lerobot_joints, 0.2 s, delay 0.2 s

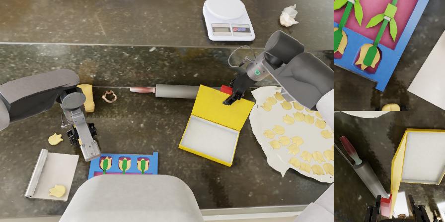R joints 125 48 -132 -74 -129 -33 -66, 523 -286 164, 19 26 -95, -92 40 -7, 51. L joints -111 35 131 -88 -9 -22 -62, 444 186 13, 0 0 -100, -41 91 0, 44. Camera -7 11 846, 56 -11 -82, -6 -99 9
{"right_j1.pos": 125.4, "right_j2.pos": 48.2, "right_j3.pos": -132.0, "right_j4.pos": -73.6, "right_j5.pos": -129.5, "right_j6.pos": -33.5, "right_j7.pos": -66.3, "right_grip.pos": 72, "left_j1.pos": -110.6, "left_j2.pos": 34.7, "left_j3.pos": 130.8, "left_j4.pos": -87.7, "left_j5.pos": -9.1, "left_j6.pos": -22.1, "left_j7.pos": -62.0, "left_grip.pos": 62}

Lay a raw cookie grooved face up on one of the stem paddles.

{"right_j1.pos": 132.4, "right_j2.pos": 51.6, "right_j3.pos": -133.1, "right_j4.pos": -85.7, "right_j5.pos": -129.7, "right_j6.pos": -42.6, "right_j7.pos": -67.3, "right_grip.pos": 71, "left_j1.pos": -110.0, "left_j2.pos": 35.2, "left_j3.pos": 130.1, "left_j4.pos": -87.6, "left_j5.pos": -8.7, "left_j6.pos": -22.1, "left_j7.pos": -62.3, "left_grip.pos": 43}
